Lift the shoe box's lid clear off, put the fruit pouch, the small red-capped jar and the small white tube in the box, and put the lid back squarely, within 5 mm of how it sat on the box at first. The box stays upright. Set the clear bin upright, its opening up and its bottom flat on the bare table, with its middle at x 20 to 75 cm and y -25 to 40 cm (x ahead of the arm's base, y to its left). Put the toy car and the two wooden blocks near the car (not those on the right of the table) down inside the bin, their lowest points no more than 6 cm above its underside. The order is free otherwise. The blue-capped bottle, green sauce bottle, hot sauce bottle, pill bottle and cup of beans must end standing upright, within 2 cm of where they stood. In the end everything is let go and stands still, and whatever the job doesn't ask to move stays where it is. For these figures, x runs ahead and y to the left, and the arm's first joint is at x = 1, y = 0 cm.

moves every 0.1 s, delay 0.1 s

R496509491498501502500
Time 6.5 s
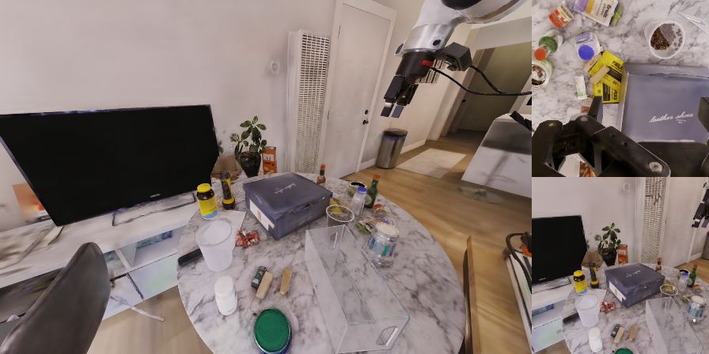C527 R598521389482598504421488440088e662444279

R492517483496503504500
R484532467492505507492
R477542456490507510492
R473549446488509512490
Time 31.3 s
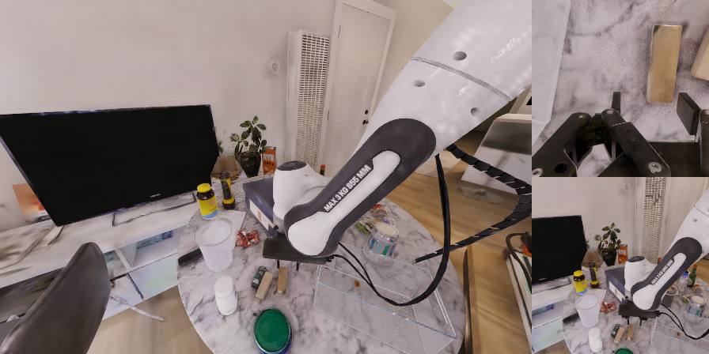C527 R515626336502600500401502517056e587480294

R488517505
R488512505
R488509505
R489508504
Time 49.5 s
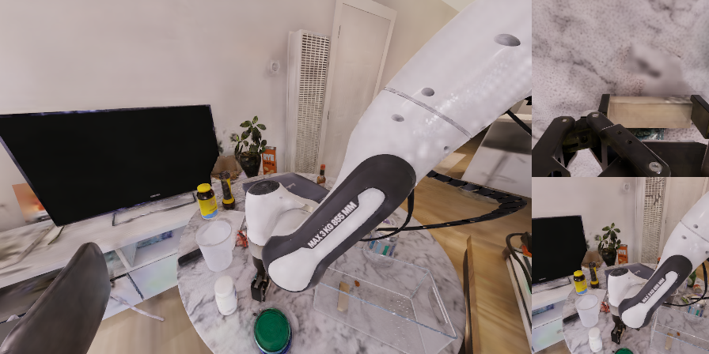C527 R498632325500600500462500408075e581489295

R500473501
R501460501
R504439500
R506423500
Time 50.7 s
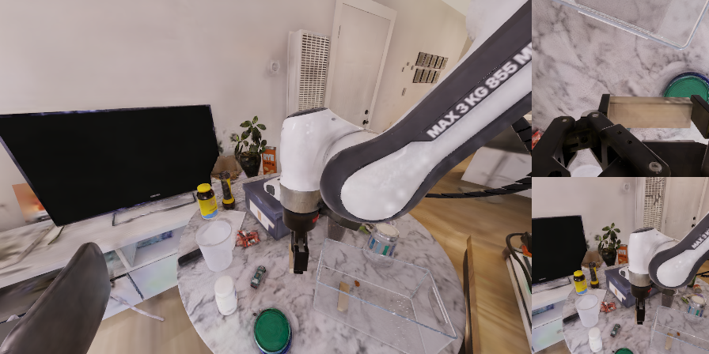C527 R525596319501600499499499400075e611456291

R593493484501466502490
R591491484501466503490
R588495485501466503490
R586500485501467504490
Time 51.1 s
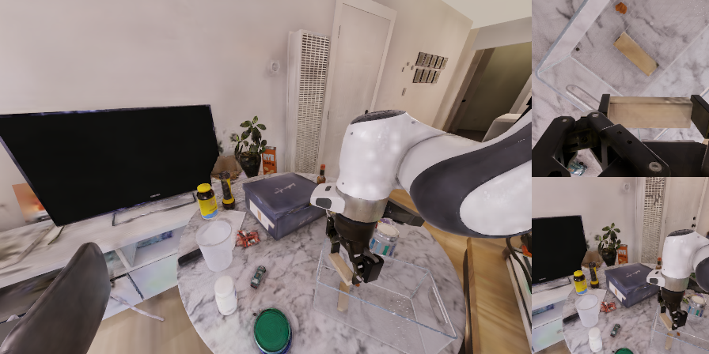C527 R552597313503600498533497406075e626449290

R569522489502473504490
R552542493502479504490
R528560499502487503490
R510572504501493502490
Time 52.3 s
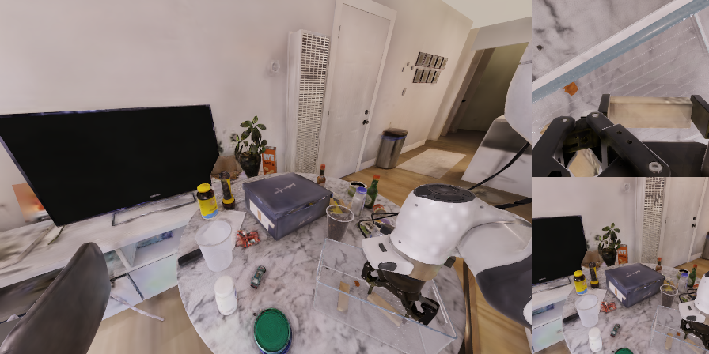C527 R576628308501600500557499418075e606460297

R486508506
R486505505
R486503505
R489503504
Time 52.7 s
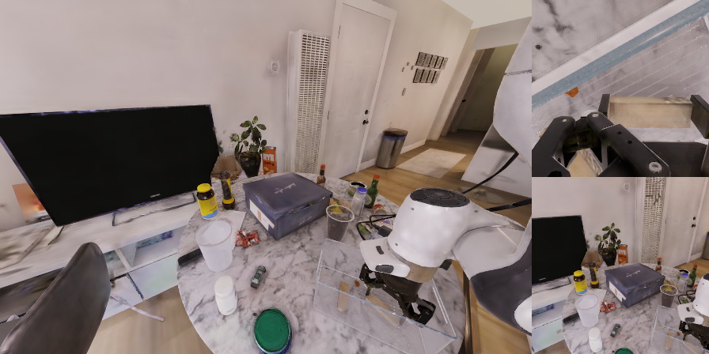C527 R574630309500600500557500418075e604462298

R493503503
R497502501
hold
hold
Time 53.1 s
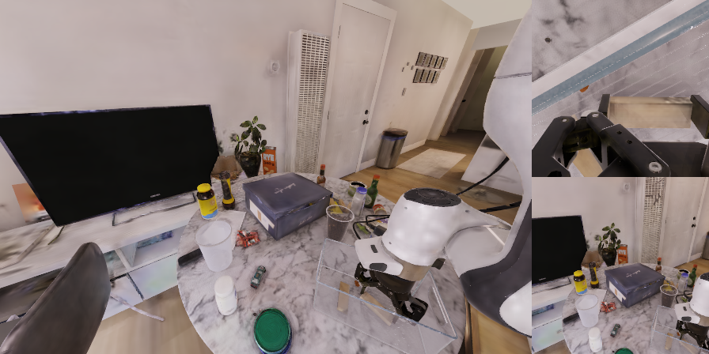C527 R572630310499600499557500418075e603463299

hold
hold
hold
R501498500500500500514
R501498500500500500514
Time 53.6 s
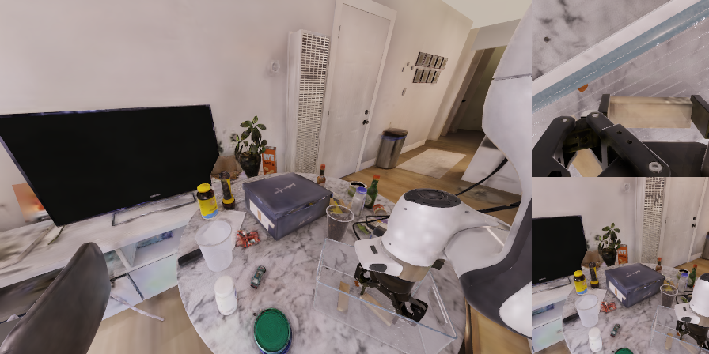C527 R572631310499600499557500418075e603463299

R501487500500500500514
R501477500500500500507
R501461500
R504448499
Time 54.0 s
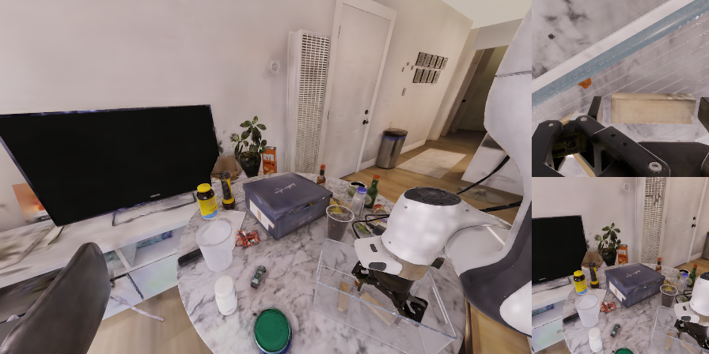C527 R571628311498600500557501418088e607460297

R505428498
R505412495
R489410497499497499500
R474413499499495499500
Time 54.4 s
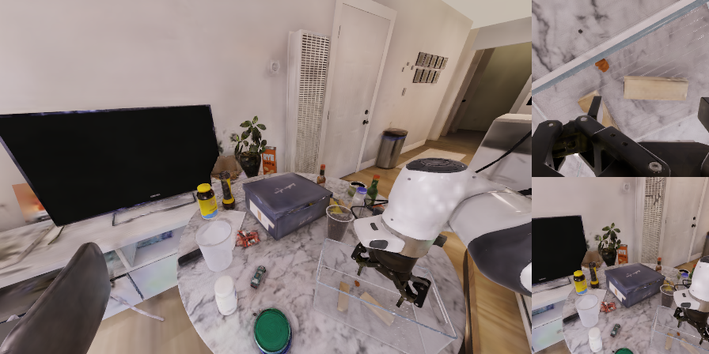C527 R569613313499600500559501419088e620452292

R453438506499491500491
R435463513500488499491
R423486519500485498488
R417501522500483496494
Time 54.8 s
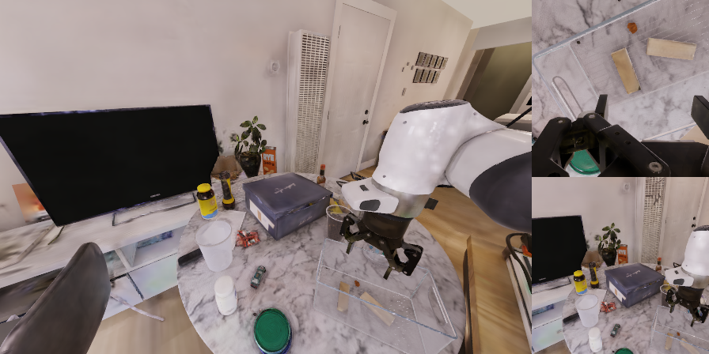C527 R552591316495600501568504426077e633447289

R412510524500483495491
R409514525500483495495
R406514523499482495492
R405513523499482495495
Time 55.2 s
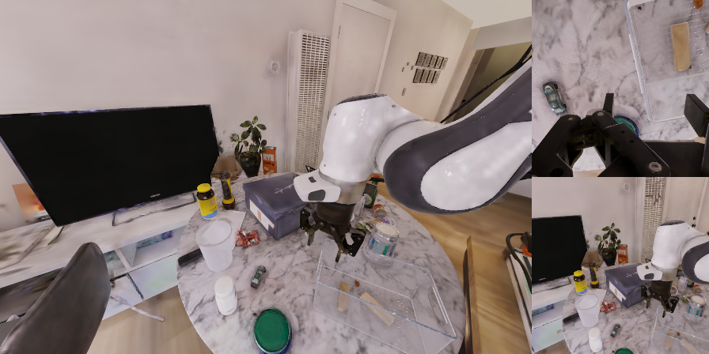C527 R531591323496600501578504438067e619452291

R406517523499483496491
R407522524499483496494
R422543521498486496495
R436563516498489497500
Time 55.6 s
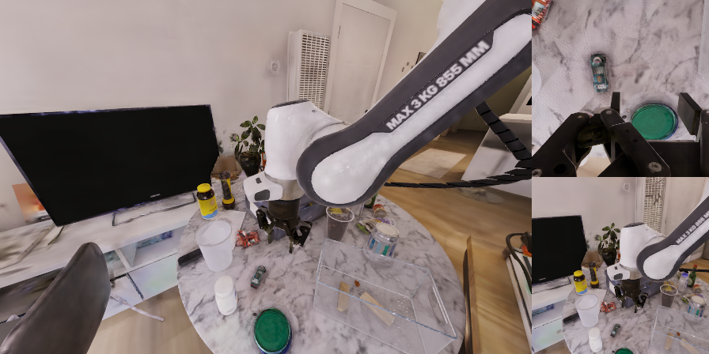C527 R503594330497600501589503454057e600466295

R458569510498493497500
R475566504498496497500
R484544501499498498500
R487522499
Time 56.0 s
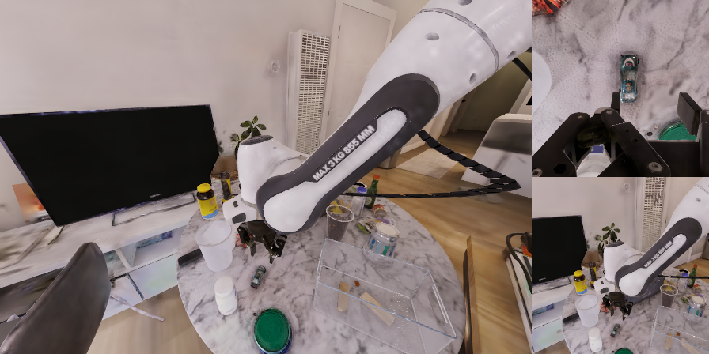C527 R495613333500600501591500459057e588479299

R490507498
R492500498
R495500497
R497501497
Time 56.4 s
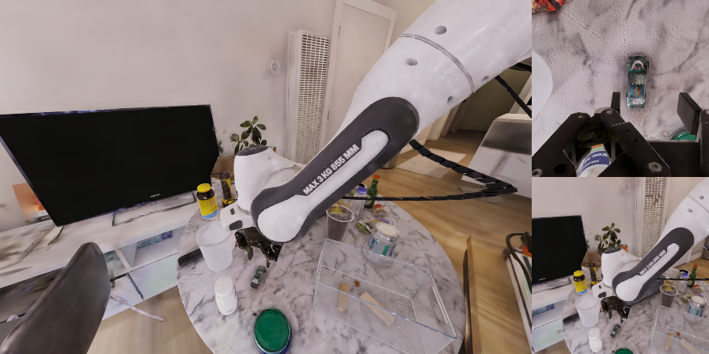C527 R492614333500600501591501459057e586483299

R499502497
R499503497
R500503498
R501502499
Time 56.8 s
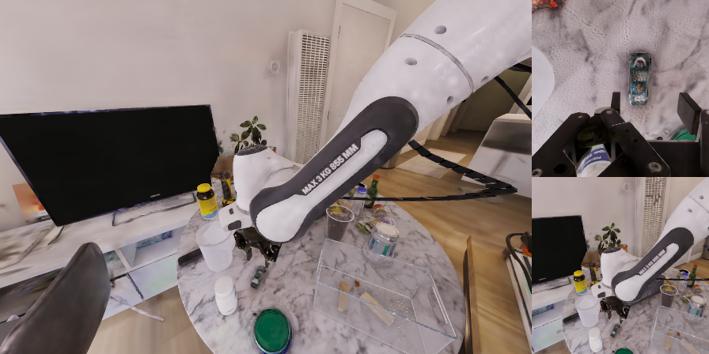C527 R492614332499600500591501460057e586483299

hold
hold
hold
hold
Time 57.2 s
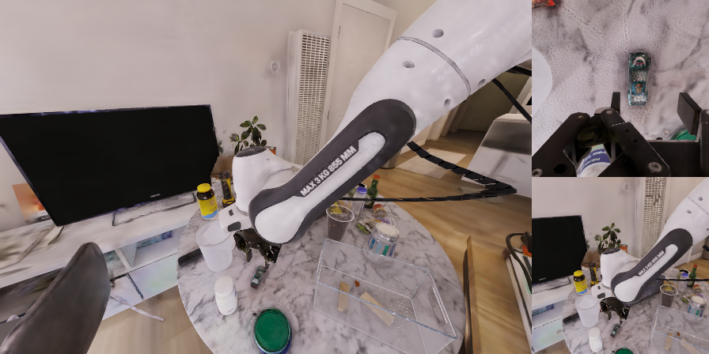C527 R492614332500600500591500460057e585484299

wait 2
R500507501
R500515501
R500522502
R498528503
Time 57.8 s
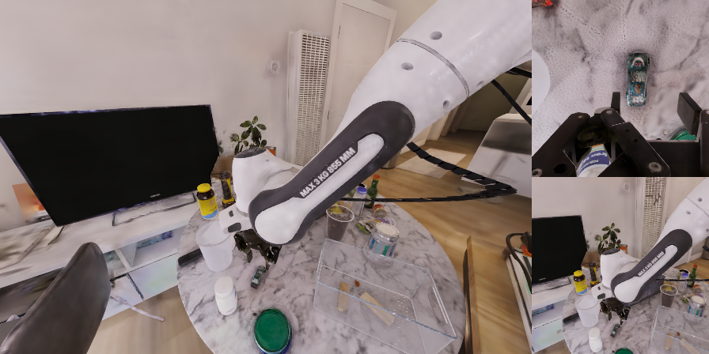C527 R493617332501600500591499460057e585485300

R496529504
R494529504
R493525504
R492522503500500503500
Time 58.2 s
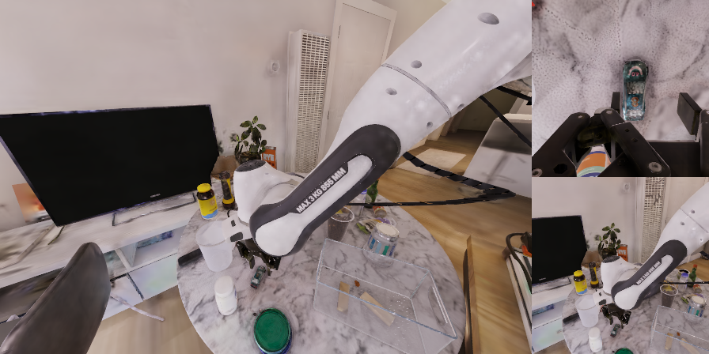C527 R494624333503600500591497460057e582489300

R492519502500500503500
R492518502500500503500
R493513502500500503500
R493509502501500503500
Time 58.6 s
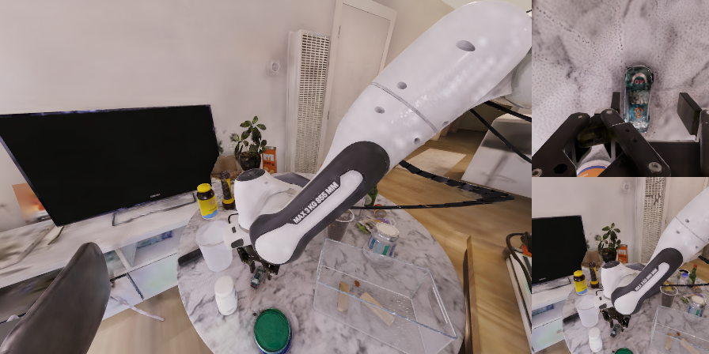C527 R494629333503600499591497460057e581493301

R493505501501500504500
R493502501501500504500
R494502501500500503460
R495503501500500503460
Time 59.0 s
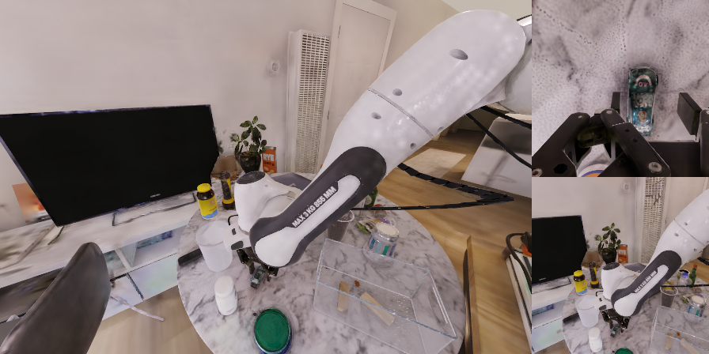C527 R493630333502600499591498460053e581494301

R497503501500500502460
R498502501500500501460
R499501500500500501467
R498500500500500501474
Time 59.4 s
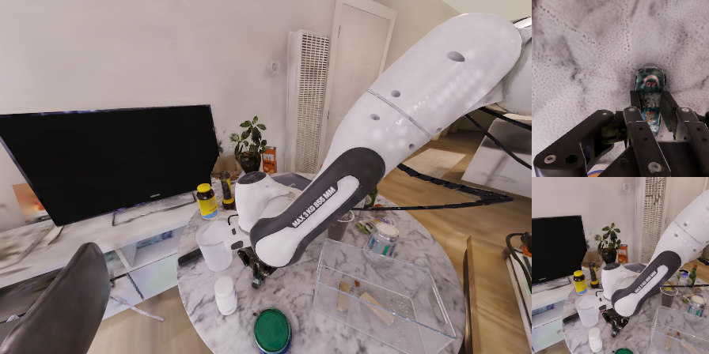C527 R492630333501600499591499460025e581494302

R499500500500500501475
R500500500500500501475
R500490500
R500480500
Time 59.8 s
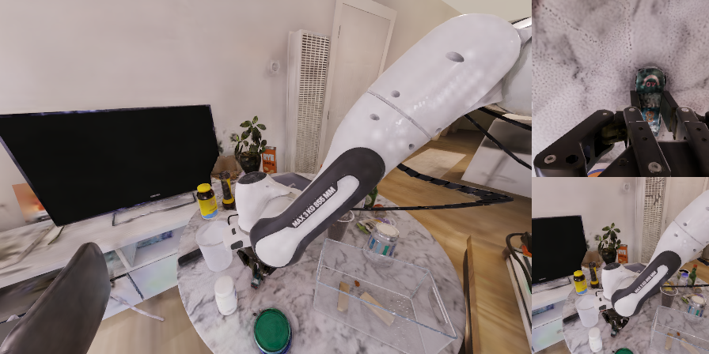C527 R492630333500600499591500460025e581494302

R501459500
R502438499
R513420497500500498490
R525410494500500496490
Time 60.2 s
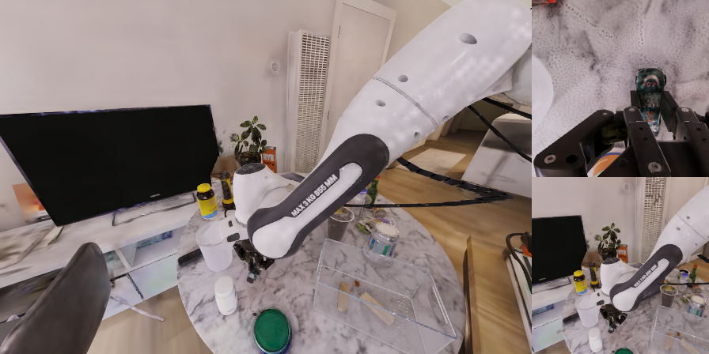C527 R488620334497600500591503459025e584488301

R552419488501500494490
R574432483503500492490
R594452478504501490490
R605465475505502489490
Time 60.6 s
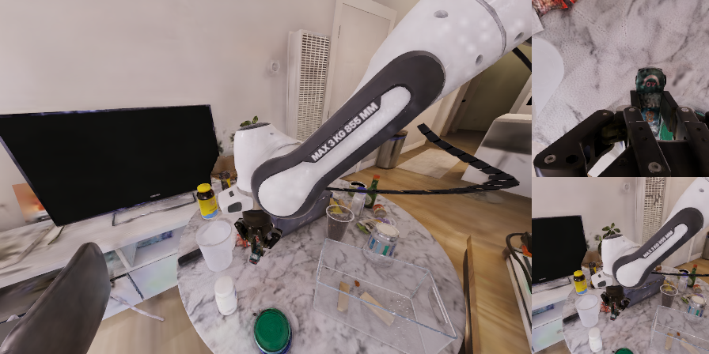C527 R498599332500600500592500461025e594473298

R609472473505502489490
R609474473505503490490
R607473474506503492490
R606472475506503493490
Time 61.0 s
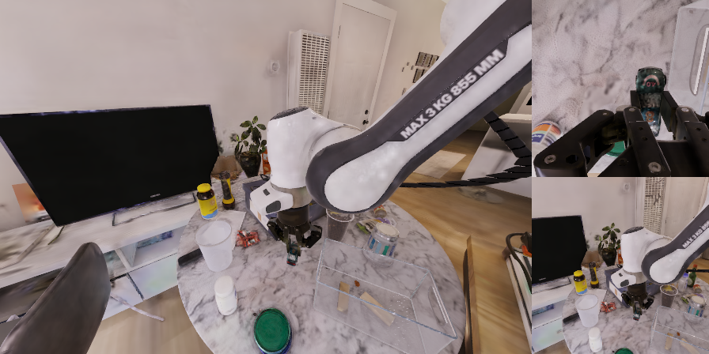C527 R521595326509600502592493461025e606460294

R604475475506503493490
R603479474506503494490
R591504477505503495490
R579528480504503496490
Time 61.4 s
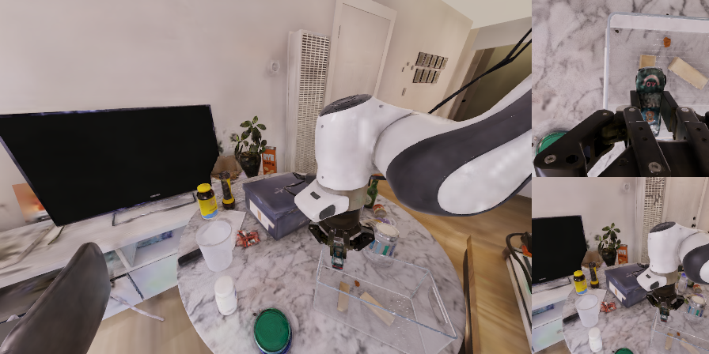C527 R550591319518598507591487460025e622450290

R553554487503503498490
R532572492503502499490
R516570497503502499490
R507565500503502499490
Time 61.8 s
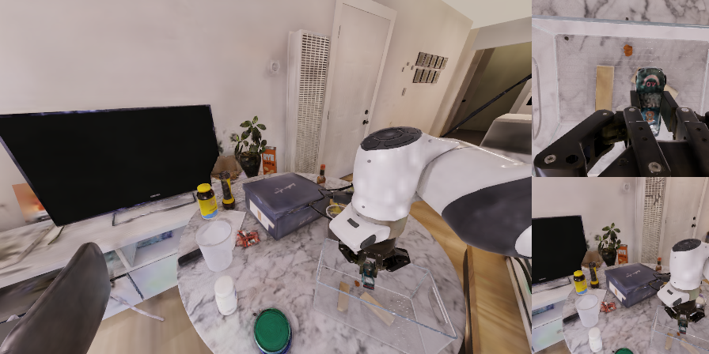C527 R563607315519598507590486459025e620451291

R503550502503502499490
R499536504503502499490
R497525505503502500490
R497520505503502500490
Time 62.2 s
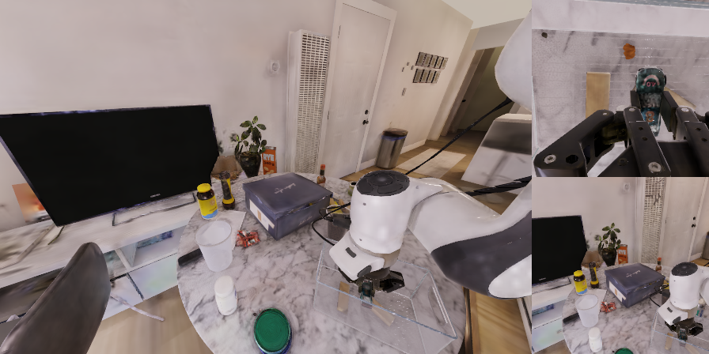C527 R564620314520598507590485459025e609457292

R498512504503502500490
R499507504503502500490
R500502504503502500490
R500499503503502500490
